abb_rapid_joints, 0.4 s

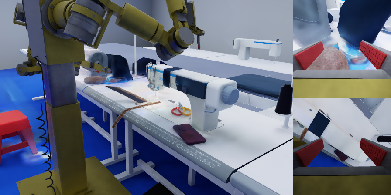R joints -29 76 -119 116 54 -143 -159, 464 -402 325, 26 -1 -97, 59 -79 16, 83. L joints -73 -75 147 -118 73 92 -85, 454 451 73, 78 48 -40, 54 -84 2, 83. Camera -337 -1209 476, 55 77 -32, 82 -58 0
T_ROB_R: MoveAbsJ [-29.1,75.5,-118.8,116.5,53.8,-142.5,-158.5], vmax, fine, tool0;
T_ROB_R: g_MoveTo 83.0;
T_ROB_L: MoveAbsJ [-72.7,-75.1,146.6,-118.0,72.6,91.6,-85.2], vmax, fine, tool0;
T_ROB_L: g_MoveTo 83.0;

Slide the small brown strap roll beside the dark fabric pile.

T_ROB_L: MoveAbsJ [-60.6,-71.9,142.5,-117.5,87.1,74.2,-90.2], vmax, fine, tool0;
